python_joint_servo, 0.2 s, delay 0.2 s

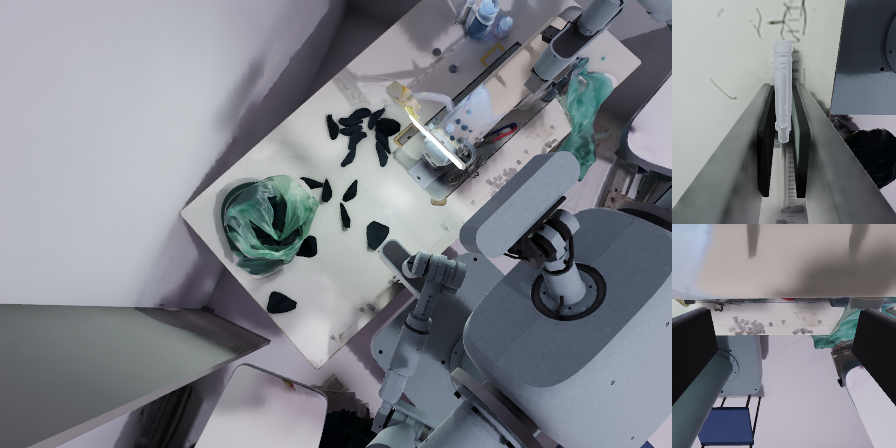R joints -158 -39 -118 -117 95 135 61, 313 -418 313, 0 -1 -100, -2 -100 1, 88. L joints -124 -103 159 -108 17 115 29, 213 56 14, 0 1 -100, -100 1 0, 9. Camera 257 237 1312, 12 -12 -99, -69 -73 0
right.servo_j([-2.761, -0.683, -2.062, -2.038, 1.657, 2.360, 1.056])
right.gripper.move(0.088)
left.servo_j([-2.165, -1.800, 2.780, -1.877, 0.302, 2.003, 0.501])
left.gripper.move(0.009)

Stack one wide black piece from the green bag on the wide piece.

left.servo_j([-2.155, -1.808, 2.771, -1.873, 0.313, 2.002, 0.510])
left.gripper.move(0.021)
